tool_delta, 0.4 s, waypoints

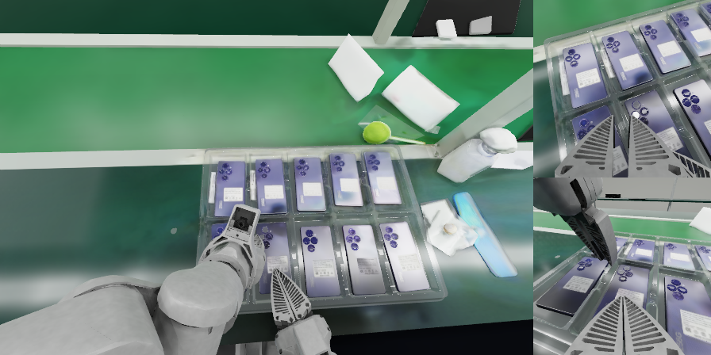R 50 584 19, -30 52 80, 94 0 35, 0. L -17 554 99, 12 91 39, 95 0 -30, 24. Camera 611, 4 91 42, 100 -5 0

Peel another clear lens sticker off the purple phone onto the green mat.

R498501500500499500500 L499500503501500498501
